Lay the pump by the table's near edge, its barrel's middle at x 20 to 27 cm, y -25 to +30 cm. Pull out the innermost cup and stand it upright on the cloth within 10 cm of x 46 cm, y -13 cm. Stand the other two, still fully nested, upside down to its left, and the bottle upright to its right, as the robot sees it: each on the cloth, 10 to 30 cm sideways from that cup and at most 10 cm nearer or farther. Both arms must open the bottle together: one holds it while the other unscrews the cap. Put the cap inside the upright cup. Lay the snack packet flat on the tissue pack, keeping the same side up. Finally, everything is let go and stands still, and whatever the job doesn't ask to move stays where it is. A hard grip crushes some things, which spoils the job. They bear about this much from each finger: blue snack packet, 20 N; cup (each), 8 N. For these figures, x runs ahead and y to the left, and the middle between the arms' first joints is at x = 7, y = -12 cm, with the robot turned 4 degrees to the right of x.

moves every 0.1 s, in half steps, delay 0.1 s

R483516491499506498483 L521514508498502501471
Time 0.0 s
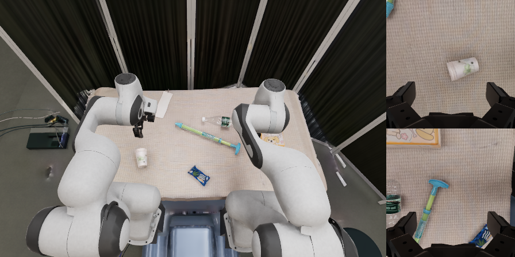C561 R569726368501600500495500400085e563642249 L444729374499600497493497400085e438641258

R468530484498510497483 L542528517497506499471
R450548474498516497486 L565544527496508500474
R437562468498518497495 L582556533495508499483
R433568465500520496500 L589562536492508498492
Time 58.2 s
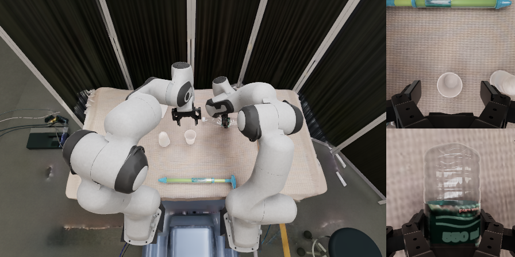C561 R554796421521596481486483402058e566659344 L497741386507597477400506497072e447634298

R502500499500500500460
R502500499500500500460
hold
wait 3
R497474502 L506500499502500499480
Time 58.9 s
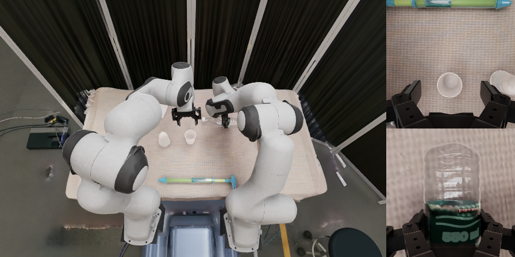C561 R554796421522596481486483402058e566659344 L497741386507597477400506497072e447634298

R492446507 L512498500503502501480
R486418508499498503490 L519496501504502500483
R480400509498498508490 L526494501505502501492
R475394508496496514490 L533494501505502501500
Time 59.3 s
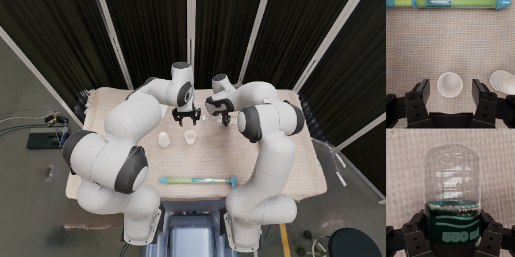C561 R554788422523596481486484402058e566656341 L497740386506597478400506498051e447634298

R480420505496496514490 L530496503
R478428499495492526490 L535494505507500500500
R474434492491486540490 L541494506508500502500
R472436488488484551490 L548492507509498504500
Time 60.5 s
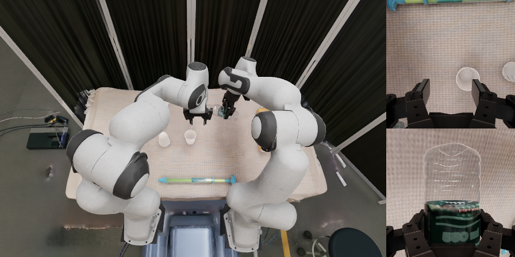C561 R545762414471590467518472406058e575648329 L511735385503599486400504504051e449634297

R463490468493482560490 L559500514508498502500
R462500467493482560490 L561500513508498502500
R462508467492482561490 L561502513508498502500
R463514464492482561490 L561502513509496499500
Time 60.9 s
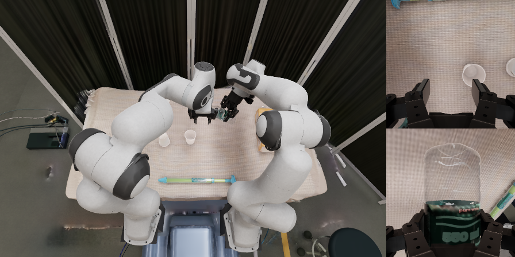C561 R542760407453578459534473410058e579649330 L516733385502599490400502505051e450634297

R463516464493484562490 L561502513509496499500
R462520462493484562490 L561500513507498500500
R462524462493486562490 L561500513507498500500
R461534458493486562490 L564500514507498500500
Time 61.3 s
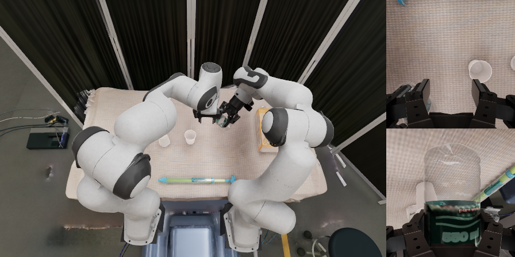C561 R539762399439561450548479415058e585654334 L521732386501600493400501506051e451635298

R462542455494486564490 L564500514507498500500
R462550451493488562490 L563502512507498500500
R464552454493490560490 L560502511507498500500
R468544465496494549490 L553504511506496499500
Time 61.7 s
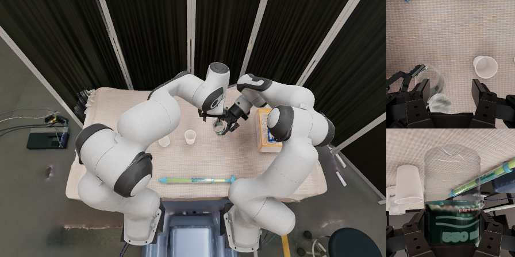C561 R536769390431542441560488421058e592661339 L527730386499600496400499507051e452635300

R473542481497498539490 L548506511506496499500
R477536493499500531490 L543506510
R481530499500500523490 L540508509
R485526506502500520490 L538508510
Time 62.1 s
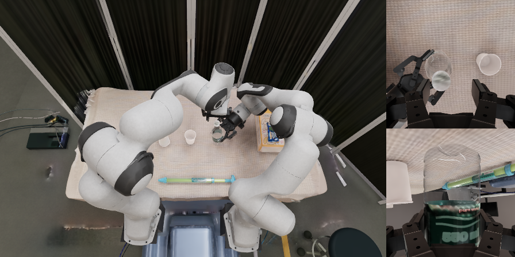C561 R534775385428531438563493423058e596668344 L529729386499600498400499507051e453635301

R487524510503502517490 L536508509
R491524512502502515490 L536508509
R493526511502502515490 L535508507
R494528510504502514490 L534508506503498498500
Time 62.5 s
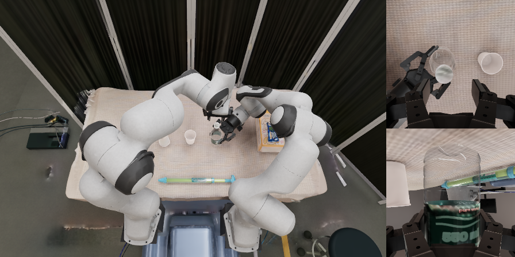C561 R532777384427528438564495423058e598671345 L531729387499600499400499507051e453635302

R494530510503500512490 L534508506
R497526511503500512490 L533508504
R498522513503500510490 L531510505
R498518513503502510490 L529510506
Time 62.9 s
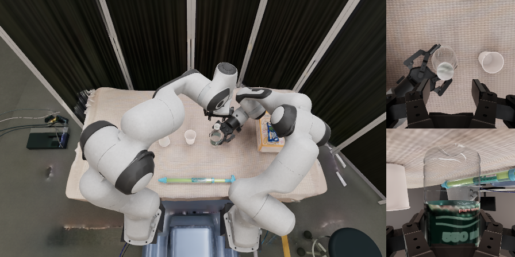C561 R532779384426526438564497423058e598673346 L531729387499600499400499508051e453635302

R499514514502502508490 L529510506
R498512513504502507490 L525510506
R498512513504502507490 L518508503
R499512510501500506490 L509504504
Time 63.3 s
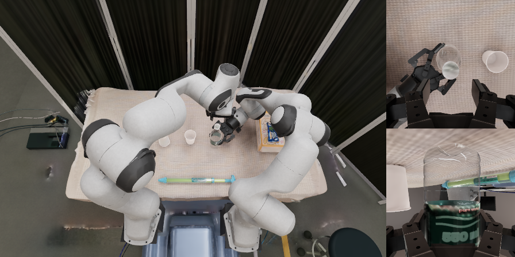C561 R532780384426525438564498423058e599675347 L535730387500600500400500506051e454636304

R498510508
R499506505
L497496499
L495498499
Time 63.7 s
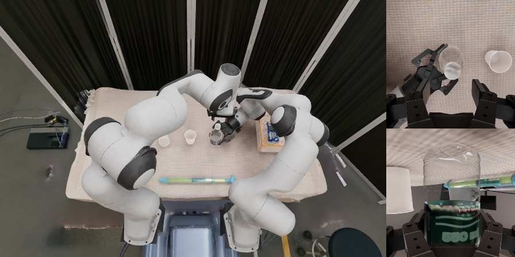C561 R532782385425523438563500423058e600677348 L535730388500600500400500506051e454636305

L495498499
L495498499
L495498499
L495498499
L495498499
L495498499
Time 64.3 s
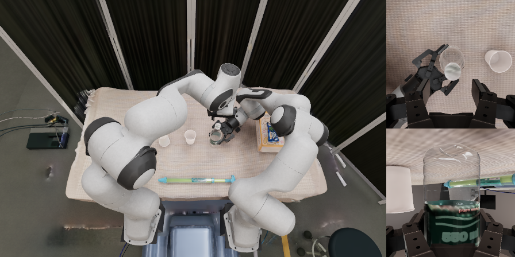C561 R532781386425523438564500423058e600677348 L535730388500600500400500506051e454636305

L495498499
L495498499
L495498499
L495500499
L495500499
L496502498
L496502498
L496502498
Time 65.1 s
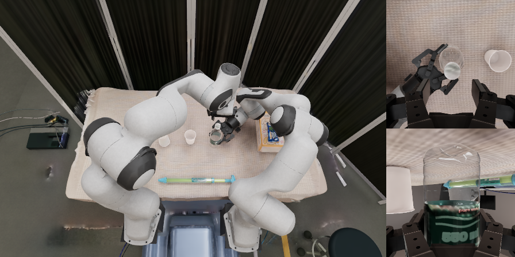C561 R532782386425524438564500423058e599677348 L535730388500600500400500506051e454636304

hold
R498498497
R498500497
R498500497
R498500497 L500520500
L500538500
L502540499
